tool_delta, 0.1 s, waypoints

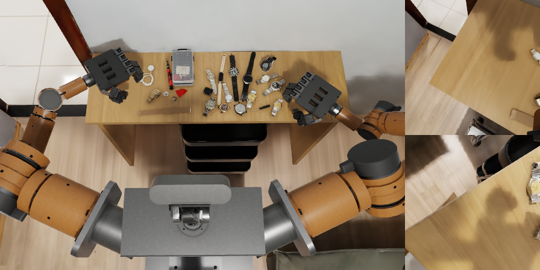R 362 1301 588, -14 98 13, 28 17 -94, 39, tips -95 -76 147, -96 -114 149, -73 -133 147, -37 -90 42, -19 -109 35. L -303 1266 654, 1 100 0, 34 0 94, 64, tips -97 71 152, -112 137 153, -88 156 151, -36 90 44, -18 109 35. Camera 1418, 0 94 33, 100 0 0

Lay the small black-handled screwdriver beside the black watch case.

done
